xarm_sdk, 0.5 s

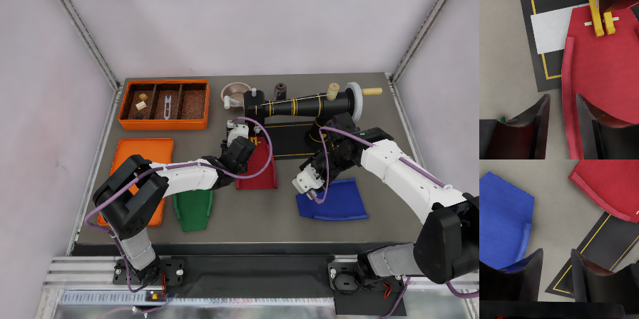R 269 -165 113, 2 49 -87, 71 61 35, 33. L 354 62 43, 76 -7 -65, -10 -99 -2, 30. Camera -100 10 858, 49 4 -87, 2 -100 -4
right.set_servo_cartesian([269.3, -164.5, 113.1, 157.9, -19.9, 138.2])
right.set_gripper_position(303)
left.set_servo_cartesian([354.4, 61.7, 42.6, -178.5, -49.7, -6.9])
left.set_gripper_position(278)

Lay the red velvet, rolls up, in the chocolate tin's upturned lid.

right.set_servo_cartesian([269.4, -164.5, 113.1, 157.9, -19.9, 138.2])
right.set_gripper_position(292)
left.set_servo_cartesian([354.2, 58.9, 23.5, -179.2, -49.7, -6.4])
left.set_gripper_position(269)
